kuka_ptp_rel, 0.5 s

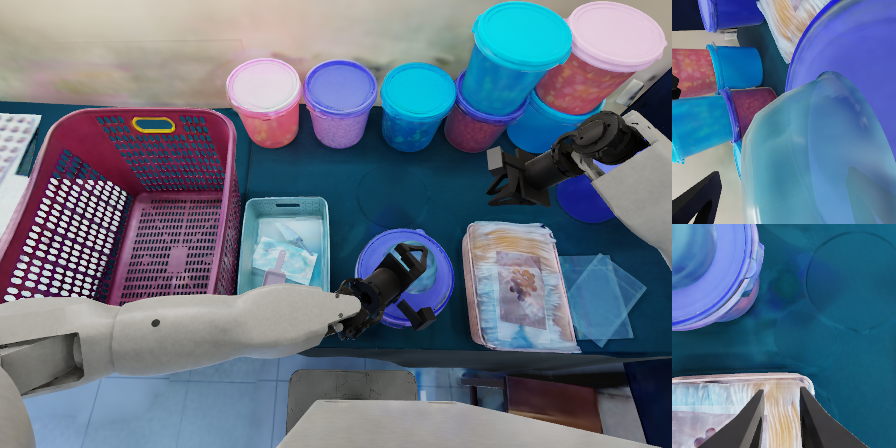R joints -15 -53 26 105 9 -31 78, 499 -254 304, 3 42 -91, 100 -9 -1, 22. L joints 34 42 -90 -117 -48 31 14, 377 -91 246, 57 -67 -48, -30 37 -88, 77. Torso joints -87. Base. Head 0 66. Camera 166 61 896, 41 1 -91, 1 -100 0

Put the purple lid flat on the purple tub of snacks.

R: GRIP(21.9)
L: PTP_REL {A1 -2.01, A2 3.52, A3 0.47, A4 -3.43, A5 -1.17, A6 -0.08, A7 1.58}
L: GRIP(78.2)
